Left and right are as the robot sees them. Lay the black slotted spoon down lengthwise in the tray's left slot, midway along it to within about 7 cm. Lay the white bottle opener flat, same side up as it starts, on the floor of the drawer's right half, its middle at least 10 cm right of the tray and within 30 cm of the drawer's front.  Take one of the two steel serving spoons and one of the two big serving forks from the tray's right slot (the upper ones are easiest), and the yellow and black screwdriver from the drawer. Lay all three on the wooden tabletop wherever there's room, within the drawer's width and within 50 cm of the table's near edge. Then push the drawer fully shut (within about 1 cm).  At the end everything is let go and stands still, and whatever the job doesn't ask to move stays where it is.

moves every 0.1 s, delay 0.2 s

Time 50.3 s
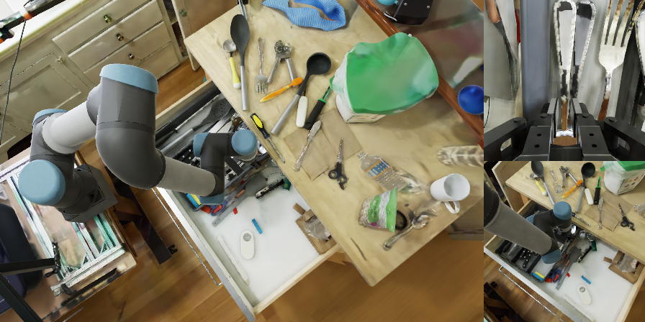C578 R504837322504600504432500573014

R500503500
hold
hold
R500500500500500500486
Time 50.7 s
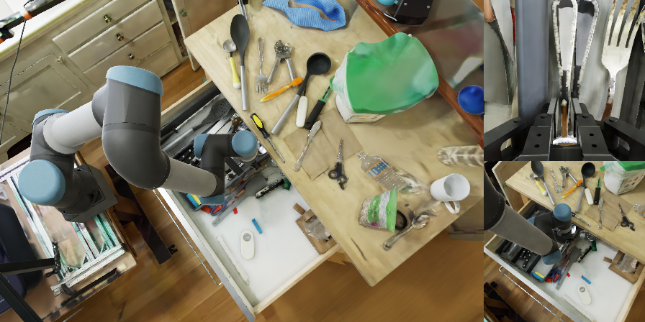C578 R504839322504600504432500573014

R500500500500500500486
R500500500500500500487
R500500500500500500491
R500500500500500500491
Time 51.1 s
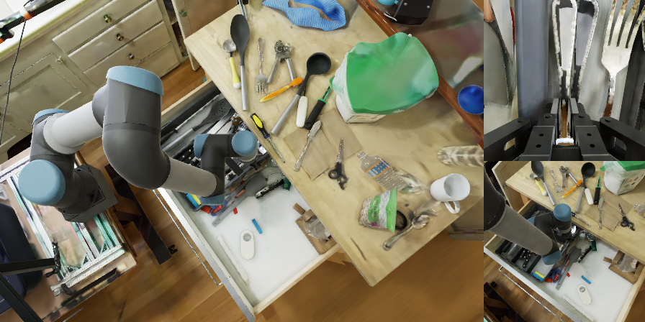C578 R504839322504600504432500573008

R500500500500500500491
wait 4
R500498500
R500496500
R500492500
R500489500
R500486500
R500485500
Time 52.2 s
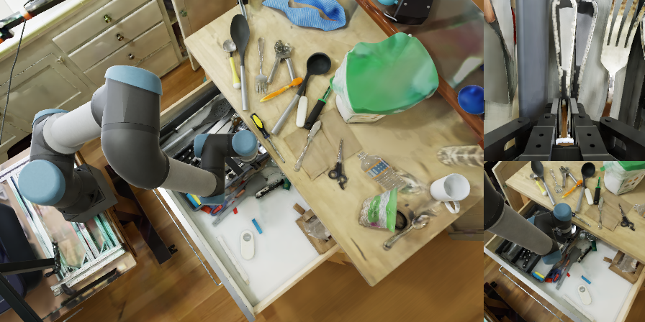C578 R504838322504600504432500573008

R500489500
R500493500
R500497500
R500497500
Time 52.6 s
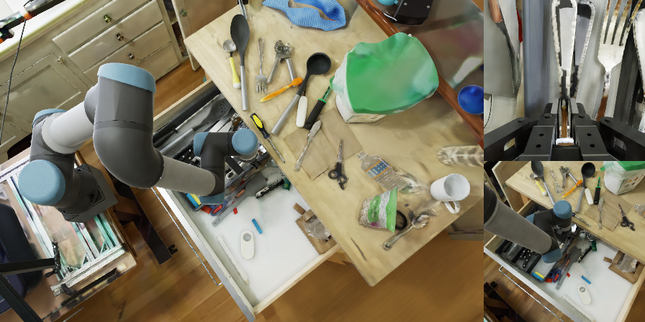C578 R504835322504600504432500573008

R500498500
R500498500
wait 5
R494496497
R489492493
R479485484
R473480478
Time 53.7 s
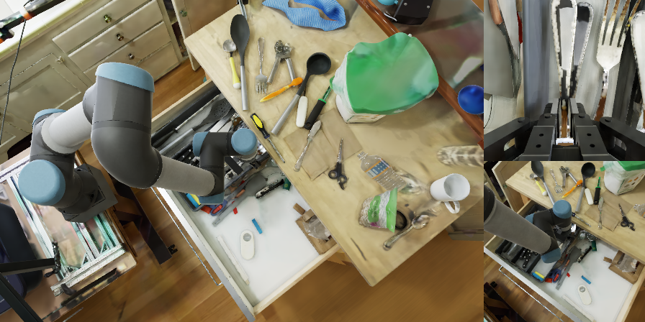C578 R503833322504600504432500573008

R465471473
R464465472500502500491
R471454477500506500491
R479447483500510500491
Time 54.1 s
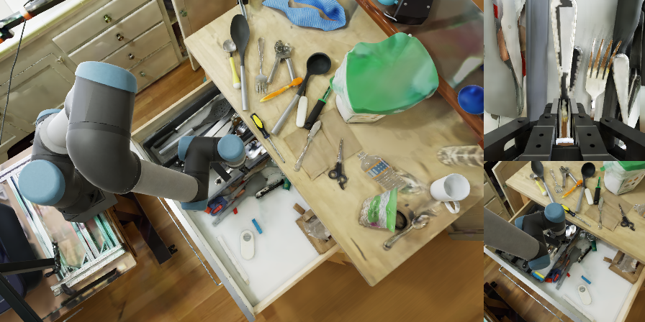C578 R492825314503600504432500573008

R490436491500514499491
R496431495500516500491
R508433495500520500491
R516438492500522500491
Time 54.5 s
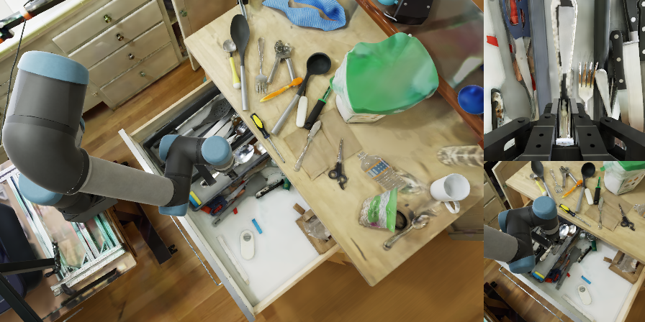C578 R485805309504600503442500582008

R531452486500525499491
R540462482500527499491
R555479476500530500491
R562488473500532500491
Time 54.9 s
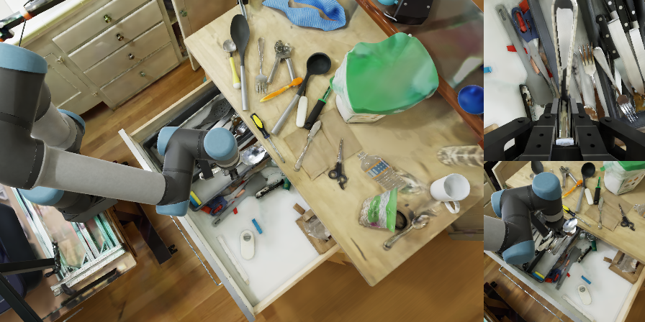C578 R491784306505600502467500594008

R568497470500532500491
R567498470500532500491
R568500470500531501491
R568500470500532501491
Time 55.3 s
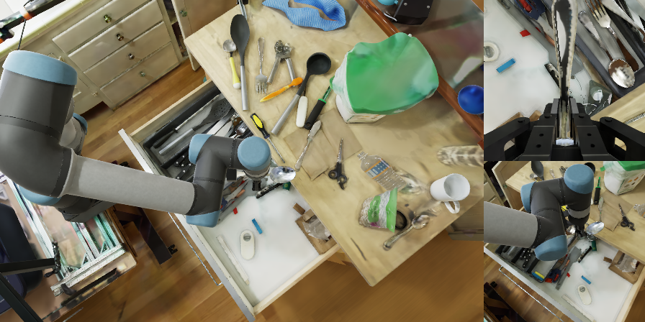C578 R513779297506600500506499600008

R567501469500531501491
R567501469500532500491
R566501470500531500491
R565502471500531500491
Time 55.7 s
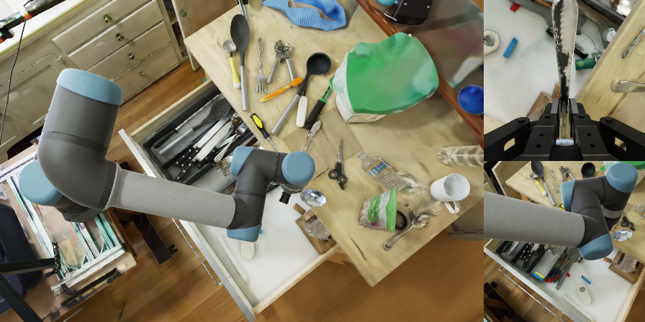C578 R538778286505600498544499590008

R556505474500527501491
R549509477500523501491
R532518484500515501491
R522526488500510500491
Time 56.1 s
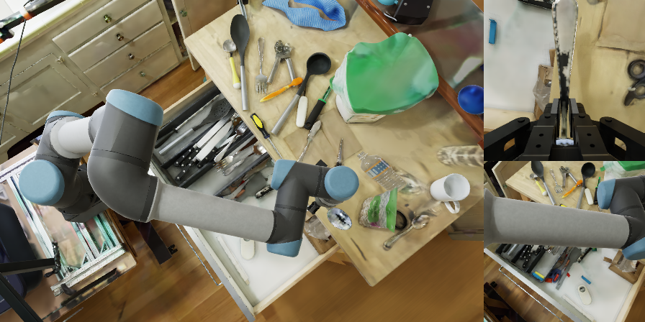C578 R560778277504600497573499568008

R508535494500504500491
R504539496
R500534498
R500527498
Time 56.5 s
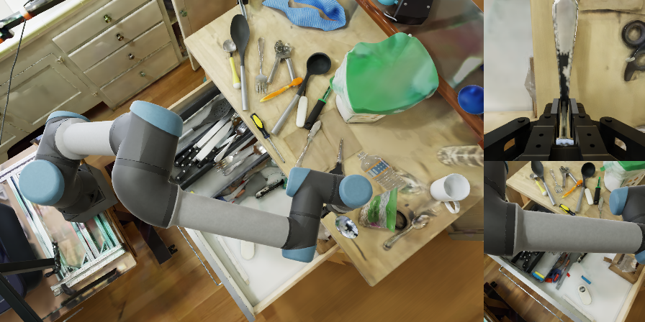C578 R567786274504600496581499559008

R500515498
R499510498
R500505498500501501517
R500505498500501501517
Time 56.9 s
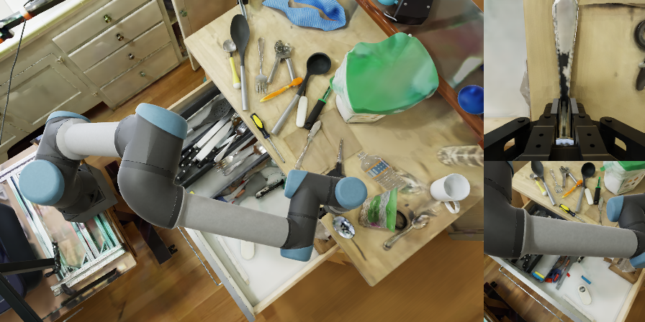C578 R567793274504600496581499559008

R500505498500501501517
R499505498500500500509
R500504498
R500502499
